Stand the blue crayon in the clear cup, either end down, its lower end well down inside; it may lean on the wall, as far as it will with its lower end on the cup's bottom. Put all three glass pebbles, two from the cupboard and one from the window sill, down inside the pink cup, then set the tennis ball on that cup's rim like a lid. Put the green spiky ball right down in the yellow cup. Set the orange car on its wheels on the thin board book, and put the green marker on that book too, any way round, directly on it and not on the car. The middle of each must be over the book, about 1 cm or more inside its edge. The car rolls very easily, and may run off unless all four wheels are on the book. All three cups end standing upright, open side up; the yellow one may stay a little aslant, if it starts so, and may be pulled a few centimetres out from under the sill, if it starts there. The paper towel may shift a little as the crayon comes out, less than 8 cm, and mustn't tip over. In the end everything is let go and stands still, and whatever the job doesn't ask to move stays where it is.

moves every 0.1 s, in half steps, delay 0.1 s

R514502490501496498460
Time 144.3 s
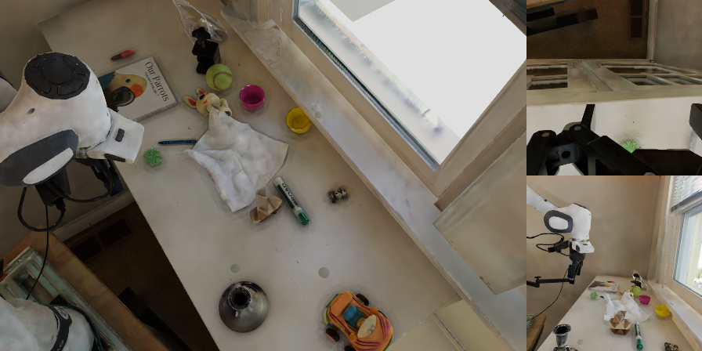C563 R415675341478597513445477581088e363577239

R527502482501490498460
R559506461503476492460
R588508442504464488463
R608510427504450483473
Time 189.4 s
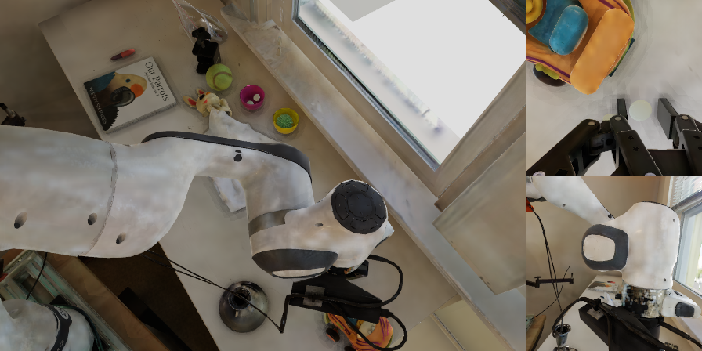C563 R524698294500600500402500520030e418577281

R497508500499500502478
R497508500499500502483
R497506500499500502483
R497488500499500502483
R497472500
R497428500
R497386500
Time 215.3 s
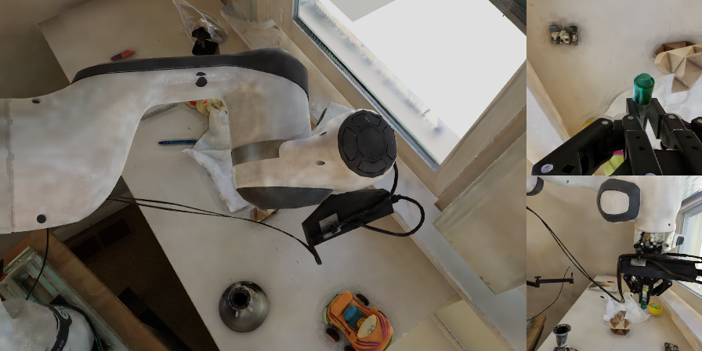C563 R508666334487593534406500465017e406572276

R325512577483572500490
R331520569484576498490
R337516563488578496490
R346512562490580493490
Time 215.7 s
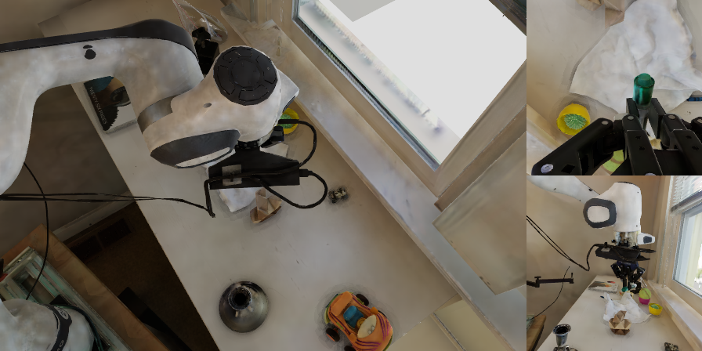C563 R481668352498596529400497502017e388569269

R350508563494582491490
R353508562497582490490
R356508565500582490490
R359508564503580490490
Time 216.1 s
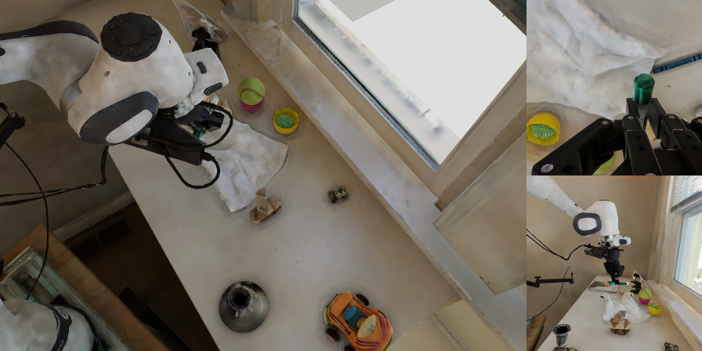C563 R460670364509596525407499536017e376569266

R361506568505578489490
R364506570506576487490
R366510574508572489490
R367512580509568487490
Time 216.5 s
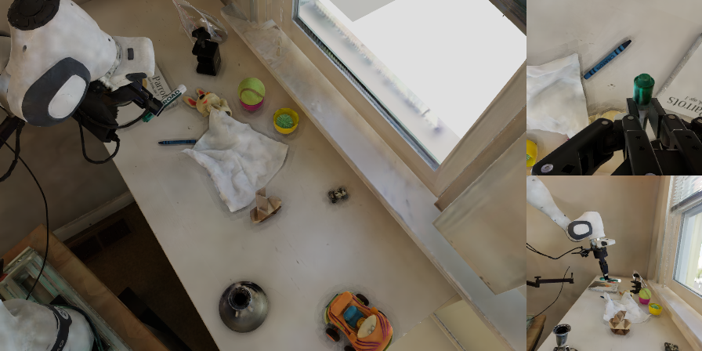C563 R435673377520595522426500567017e366571267

R389536573508554489490
R408554567507544490490
R452562547506528495490
R484562533504518498490
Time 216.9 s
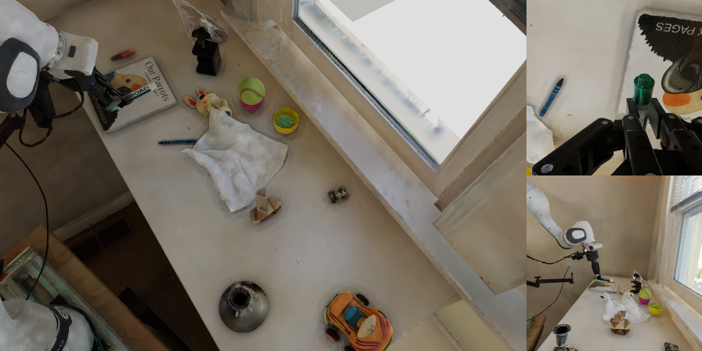C563 R415681387531593519444502583017e361572272

R507538522503512502490
R511518515502508501490
R508502513502506501490
R504492512
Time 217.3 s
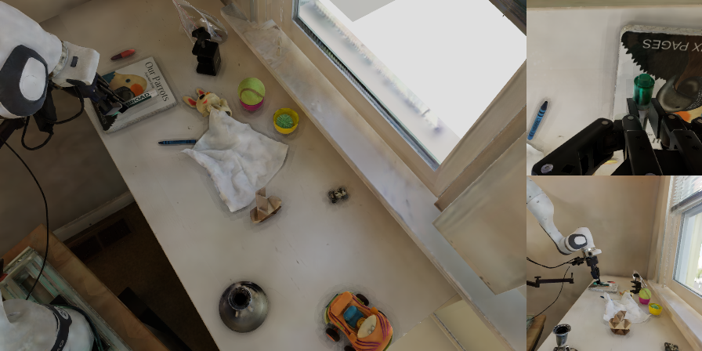C563 R414688389531593519447500585017e364572278

R504488512502506497490
R504486512502506497490
R503488510
R504494505
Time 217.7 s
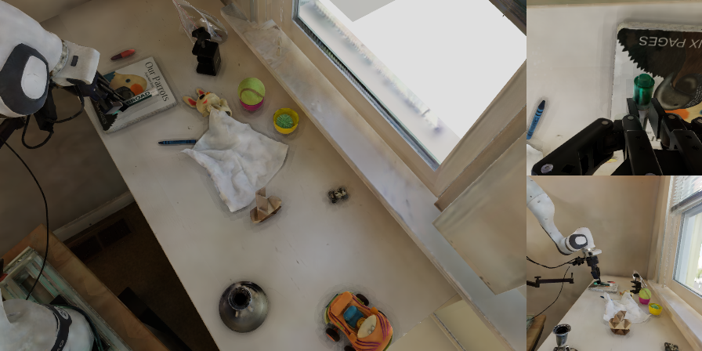C563 R414688390532593519448500586017e364572278

hold
hold
R501502496
R500500497
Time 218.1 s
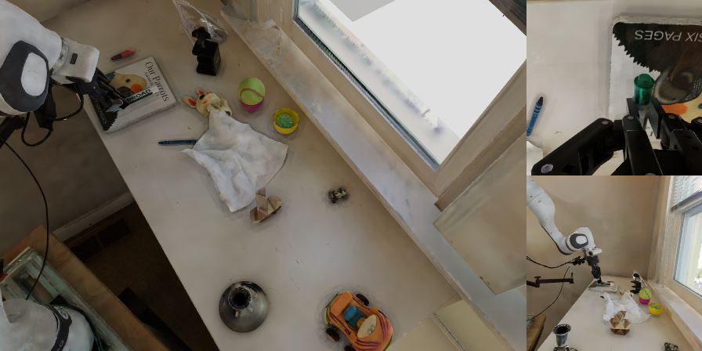C563 R415687390532593520449499586017e365572279

R500500497
hold
hold
hold
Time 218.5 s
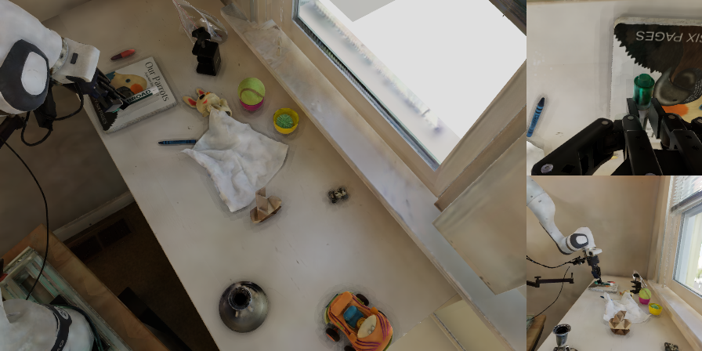C563 R415687390532593519450500586017e365572279

R498506499
R499512502
R499520502
R500524503
R501526506
R500524507
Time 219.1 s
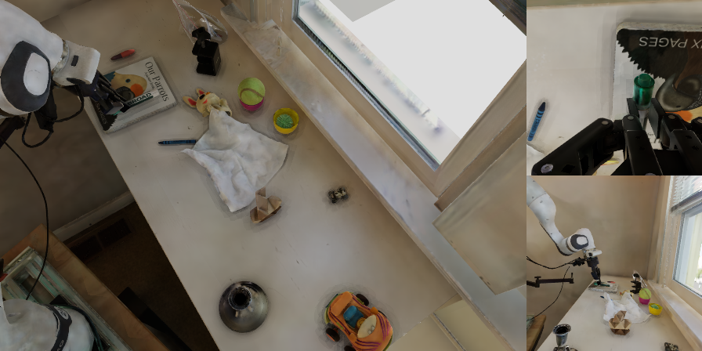C563 R415689390533593517450502587017e366572280

R499518509
R497510510
R499506509504498501515
R499502509504498501515
